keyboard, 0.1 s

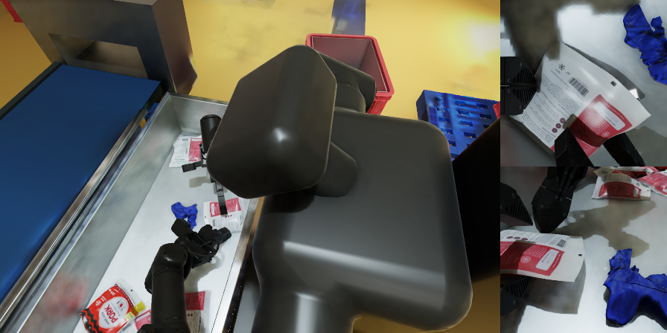R -103 953 449, 17 63 -76, -13 78 62, 62. L -87 971 360, 38 82 42, 55 -57 62, 0. Camera 995, 0 82 57, 100 0 0

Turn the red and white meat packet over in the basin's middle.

R> d1 r1 s2 x1
